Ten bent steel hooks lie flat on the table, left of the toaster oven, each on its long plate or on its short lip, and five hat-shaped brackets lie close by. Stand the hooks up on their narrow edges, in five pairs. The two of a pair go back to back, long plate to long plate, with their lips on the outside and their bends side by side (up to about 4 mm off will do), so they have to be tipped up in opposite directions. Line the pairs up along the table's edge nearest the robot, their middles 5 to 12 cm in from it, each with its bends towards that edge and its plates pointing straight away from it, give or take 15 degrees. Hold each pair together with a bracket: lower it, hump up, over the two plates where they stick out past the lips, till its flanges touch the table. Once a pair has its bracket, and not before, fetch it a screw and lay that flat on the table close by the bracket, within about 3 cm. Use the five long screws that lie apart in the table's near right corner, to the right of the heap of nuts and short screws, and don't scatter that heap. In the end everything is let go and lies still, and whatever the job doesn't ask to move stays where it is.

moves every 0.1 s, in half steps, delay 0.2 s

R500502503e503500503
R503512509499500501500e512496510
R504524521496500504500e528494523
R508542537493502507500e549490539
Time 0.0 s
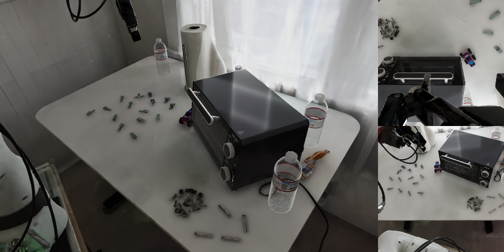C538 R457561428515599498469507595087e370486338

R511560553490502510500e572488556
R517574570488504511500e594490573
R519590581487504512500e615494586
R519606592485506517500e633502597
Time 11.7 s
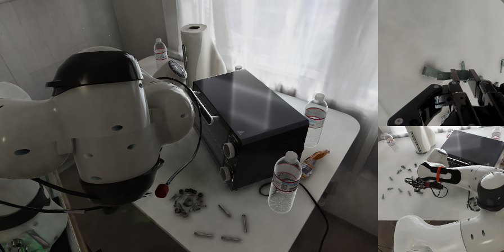C538 R427648441437574523434433533021e464553316

R532478450556462475490
R534480449556462475490
R534482446554462473490
R535484444552462473490
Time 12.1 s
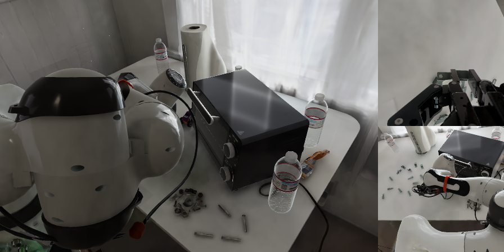C538 R429648430440574528423436505021e458554302

R537488443552462473490
R537490443552462470490
R540492443552462470490
R540492443553462469490
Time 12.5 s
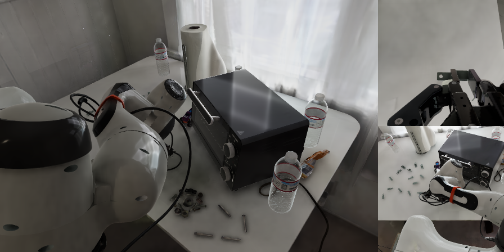C538 R431648420441574532419444482021e450556290

R541494442552462467490
R543494440550462466490e407522425
R543496440550462466490e406518433
R545498437549462464490
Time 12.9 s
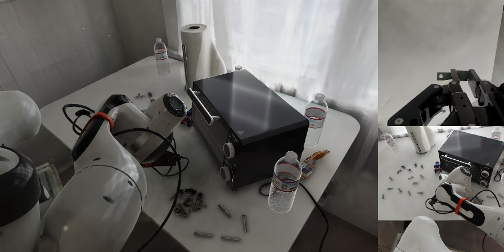C538 R432648409443573537420459457021e438558278

R544506442545464463490
R542512449541468464490
R538514459536472468490
R536508477526480475490
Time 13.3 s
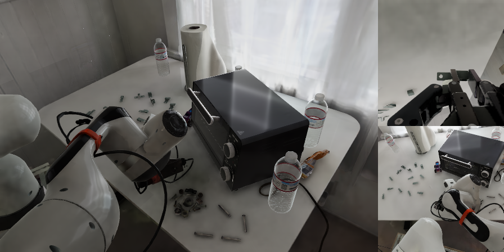C538 R434650397445572542426481436021e425558269

R534510490522484479490e479516490
R533514499517488481490e493514496
R532516502516488482490
R537518501513492482490
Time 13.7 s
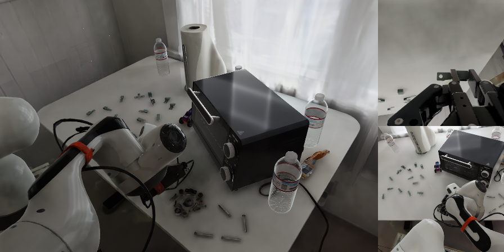C538 R434652392446571544430491429021e419559266

R541518505513494482490
R544518508512498483490
R545516510510498485490
R545516512510498485490e513508505
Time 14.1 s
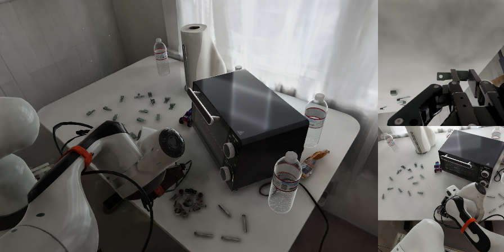C538 R432654392445571544432493427021e419559266

R546514514510498485490e514508506
R548514513507498485490
R548512513507498485490
R549510511507498485490
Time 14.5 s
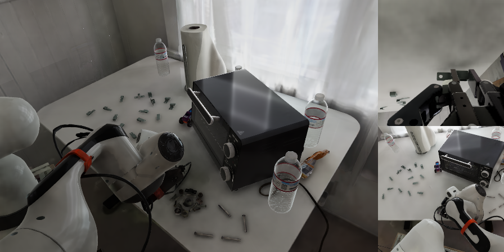C538 R432656392445570545432494427021e419560266

R548508510507498485490
R548508510507498485490
R546508508507498485490
R538506508505498487490
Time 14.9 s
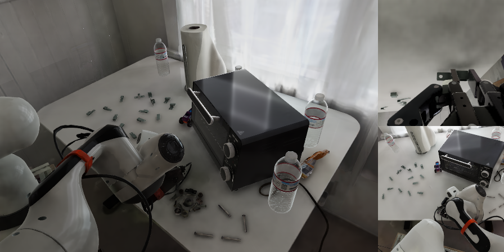C538 R433656392446571546432495427021e419560266

R527502508503498492490
R517500506
R513498505
R508498503
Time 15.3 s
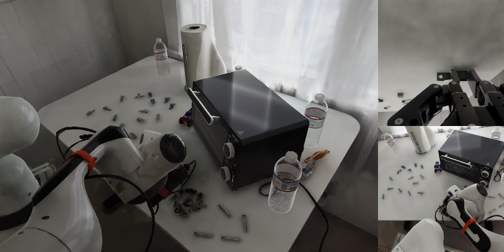C538 R437657393449572547432500426021e420560266

R506498503
R503498503
hold
hold
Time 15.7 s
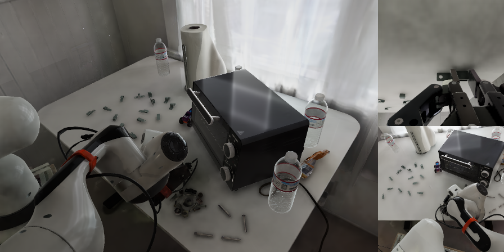C538 R438657393450573547433501426021e421560266

R496498501
R496498501
R496498498
R496498498
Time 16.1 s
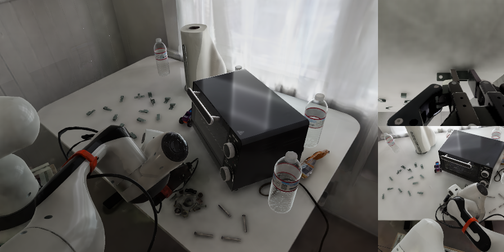C538 R438657393450573547433502426021e421561266

R496498498
R496498498
R496498498
R499500499499500501540
R500500500500500500540
R500500500500500500540
R500500500500500500531
R501498499500500500523
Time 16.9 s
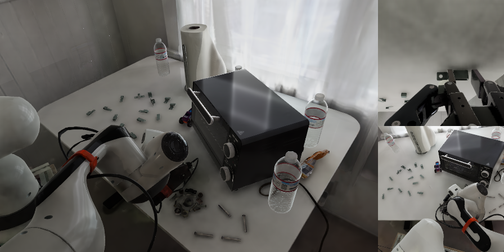C538 R438657393450573547433502426038e421561266

R503494497500500500514
R507486493500500500505
R512478489
R512464489500498500500
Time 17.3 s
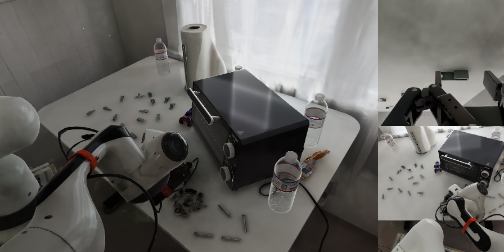C538 R439657393450573547433502426061e420561266

R512454492499498501500
R497452520499490499500
R480454546497484497500
R470462553497484497500
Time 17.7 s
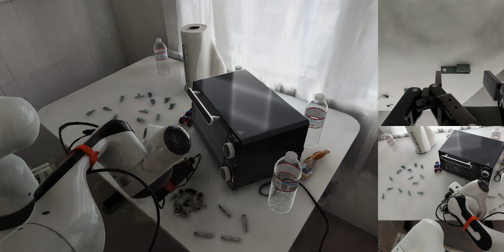C538 R442652393451574546434503425060e421559267

R461472570496482498500
R460482577494480497500
R460486585494480497500
R462490591494480494500
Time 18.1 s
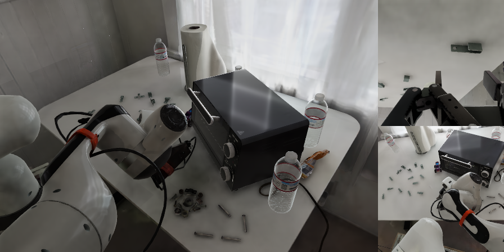C538 R437647402449576541442504419060e429559271

R468494594496480493500
R473496597496480493500
R476500597496480493500e602494607
R478500598496480493500e598492614
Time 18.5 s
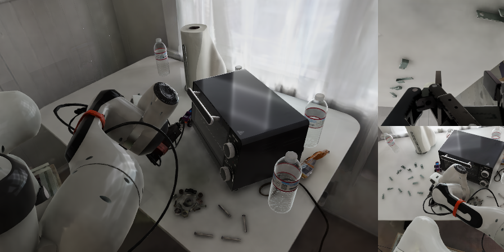C538 R429645415446578532453504412060e443559282

R478502598496480493500
R475504598497480494500
R473504600497482494500
R473506600497482497500
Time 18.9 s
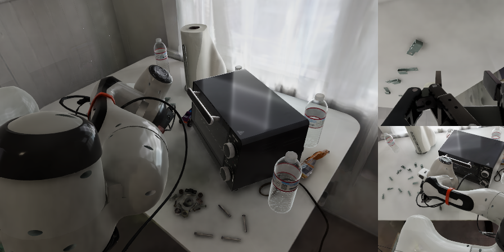C538 R423645428445580524465504406060e456560298

R473506600497482497500e556496634
R473508600496480498500e546494638
R472508598494480500500
R471510597494478500500
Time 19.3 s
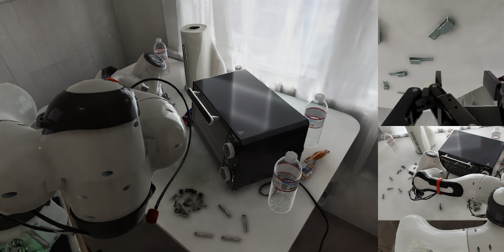C538 R418645441445582517476504403060e465560316

R471512597496478501500
R471512594496476501500
R474516588497476503500e505500633
R475518579496478504500e497498622
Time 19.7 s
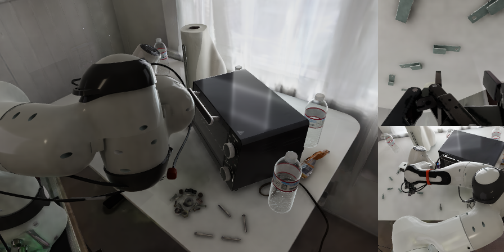C538 R413646454445583511485503401060e469561333

R483518566496480504500
R490520554496482501500
R495520541497486503500
R498518530497488503500
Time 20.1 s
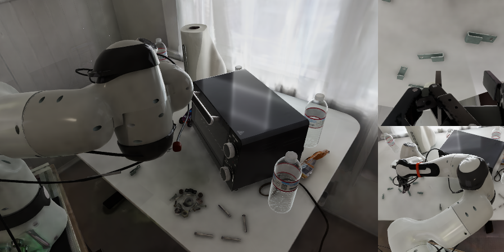C538 R407647466443582504495502400060e469562350

R498520521498490504500e490488545
R500520517498492504500e492484541
R501520516497492503500
R502518517497494500500
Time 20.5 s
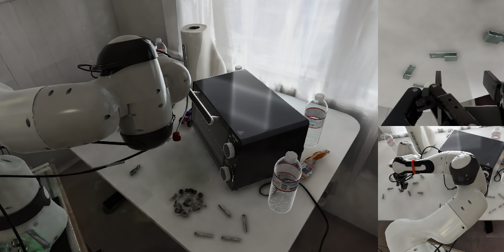C538 R406649470443582502499502400060e468562356

R502518520499494499500
R504514516499494499500
R505514509
R507514504
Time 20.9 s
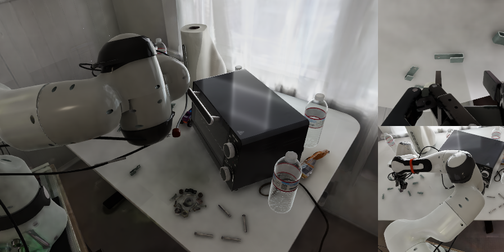C538 R404650473442582500501501400060e467563360

R508512500e492474518
R510510499e494474517
R510508502
R513508502
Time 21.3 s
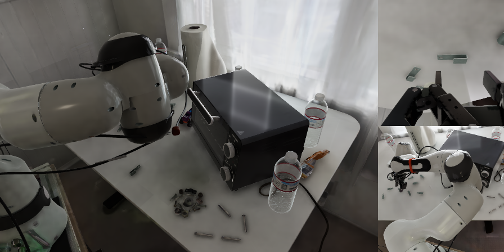C538 R404651473442581500502501400060e467563361

R511508503
R511506503
R508504503
R506502500
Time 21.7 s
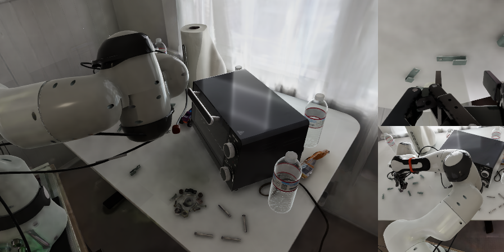C538 R404652473441581499503501400060e467562362

hold
hold
R497502497
R494502497
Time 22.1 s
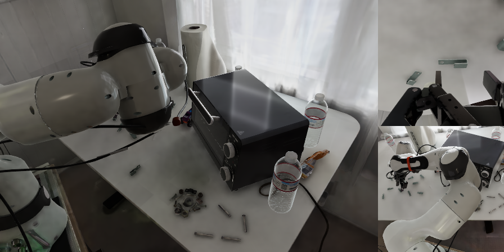C538 R406652473443582499503501400060e466559364

R494500497
R493498498
R493498498
R494498500
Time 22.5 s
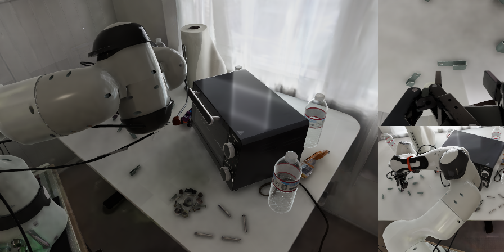C538 R406652473443582498504500400060e466559364

R494498500
R494498500
R497498500
hold
R497506500
R500512500
R500518500
R501520499
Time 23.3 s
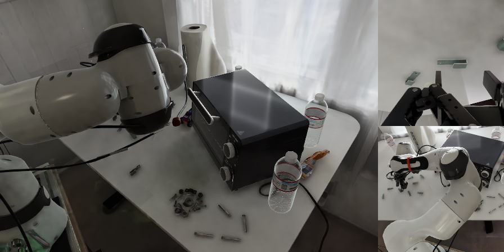C538 R405653473443582498504501400060e466559364

R503522500
R504524502
R506526503e497500511
R506522503e495496513
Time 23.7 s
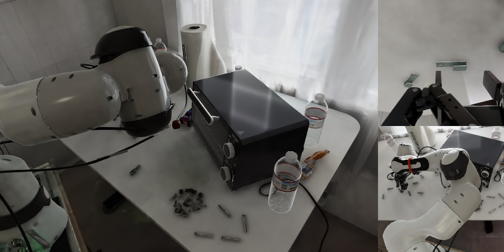C538 R404654473441581499503500400060e466561364

R506518503
R504510504
R504506504
R503506503
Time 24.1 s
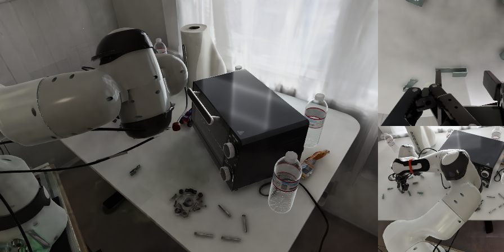C538 R405657472441581500502501400060e466561364

R504506504
R506506503
R508504503
R508502500
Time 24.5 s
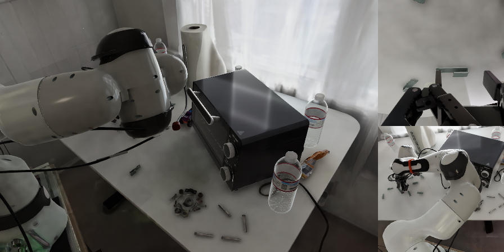C538 R404657473441581499503501400060e466561364

R507500499
R506498497
hold
hold
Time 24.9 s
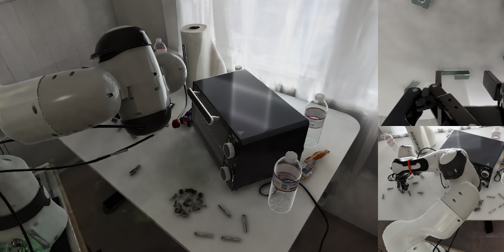C538 R405657473442582499503501400060e466561365

R497500497
R496500498
R496500498
R496500498
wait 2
R499498499500500503460
R499500499500498503460
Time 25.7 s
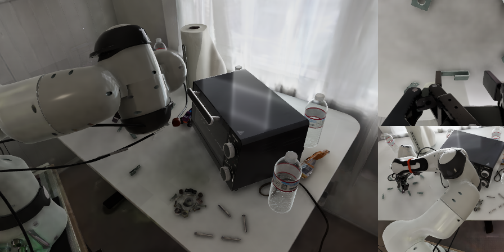C538 R405658473443582499503501400060e466560365

R499500499501498501460
R500500500500500500460
R500500500500500500461
R500500500500500500470
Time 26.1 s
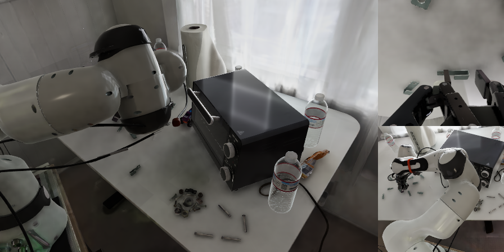C538 R405657473442582499504501400035e466560365

R500494500500500500479
R500488500500500500480
R500472494497502497480
R502454490496502496480
R509442469488506484490
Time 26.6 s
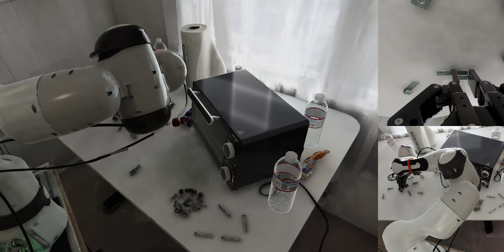C538 R405657473442582499504501400021e466559365

R515434447478510474490
R523444426471514464490
R529458412467516454490
R532470406467518448490
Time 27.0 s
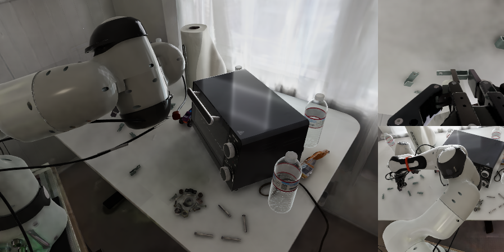C538 R405651472446584497502497400021e465554365

R535478403467518445490
R539482405470520443490
R541484406472520441490
R542486411473520440490
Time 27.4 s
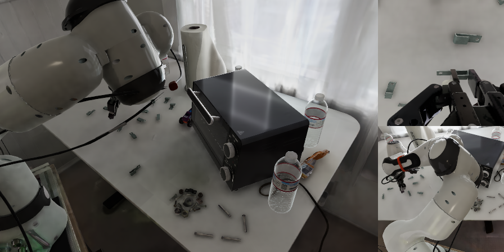C538 R407647459464592485492481402021e461538364

R539486413475520439490
R539488416478518439490
R539488419479518437490
R540490420480518436490
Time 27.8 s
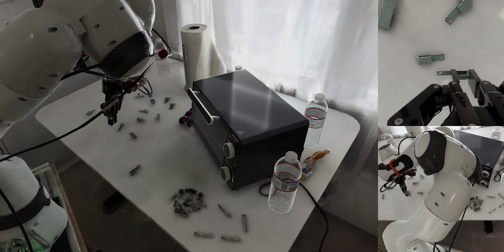C538 R410647448482595475480472406021e456527365

R542492422482518437490
R542494425483518436490
R543496426486518436490
R541498427488516435490
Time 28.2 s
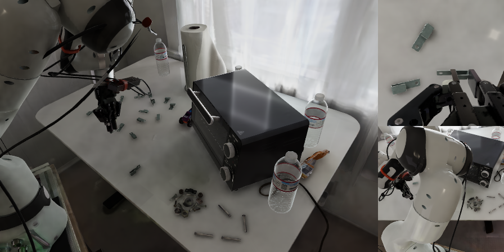C538 R414647435506593463463468413021e447516368

R540498429490514435490
R539500427490514435490
R537500429493512435490
R536502430495512436490
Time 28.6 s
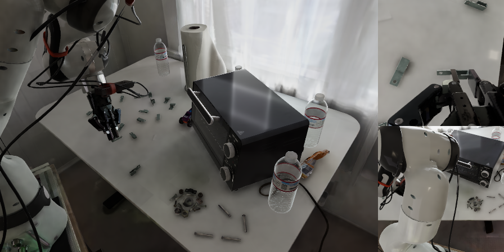C538 R418648424527585454448473419021e439511374

R536504433496510438490
R537510432497508439490
R537516434499506443490
R531516448500504453490
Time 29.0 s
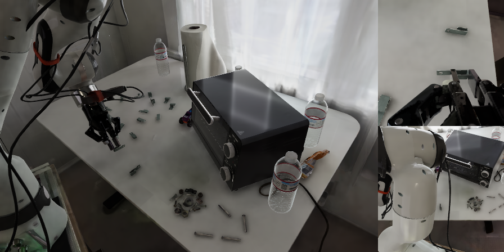C538 R421649414544573448438482423021e434511380

R525522460502504465490
R522526471503502475490
R520528475505500479490
R513524482505500485490
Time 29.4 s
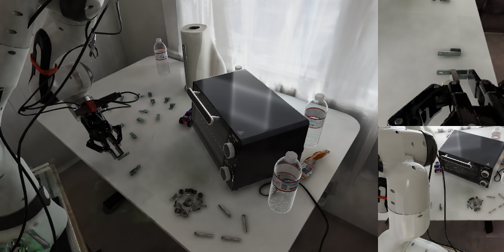C538 R427651405557561444433494426021e431513386

R507522487503500489490
R504518493503498492490
R507516493504498493490
R510516493504496493490
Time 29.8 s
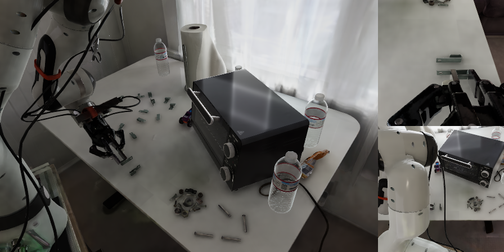C538 R429653402558558443432496427021e432514387

R512516492506496494490
R512518489506498494490
R509518489506498494490
R503516492507498496490
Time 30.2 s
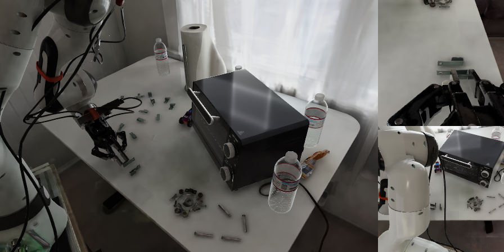C538 R431654401559558443433497426021e432515387

R499516496506498497490
R496514498506498497490
R496514498507500499490
R496514498507500499490
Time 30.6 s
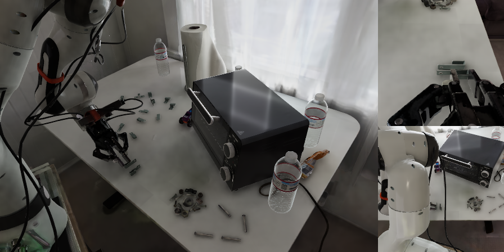C538 R432654400560557443433497426021e433515387

R496514498
R494510500
R494508500
R496502501
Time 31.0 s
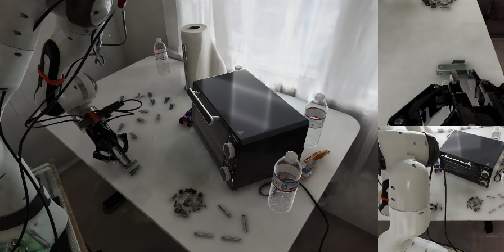C538 R432656399561557445433499426021e433516387

hold
hold
hold
hold
